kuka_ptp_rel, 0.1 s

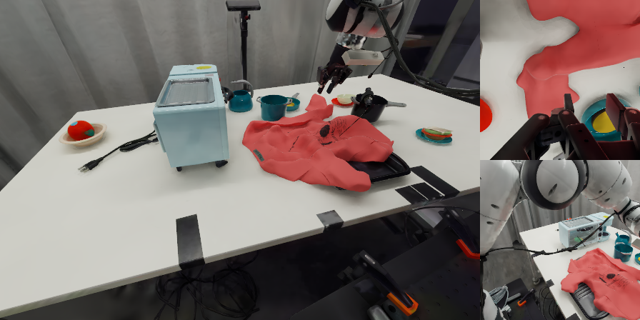R joints -17 41 -2 -87 16 140 -21, 733 -223 118, 25 8 -97, 14 98 12, 40. Camera 138 385 399, 73 -28 -62, -39 -92 -4

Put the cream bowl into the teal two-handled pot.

PTP_REL {A1 -0.61, A2 2.06, A3 -0.56, A4 2.36, A5 -4.22, A6 1.46, A7 1.22}
GRIP(40.0)
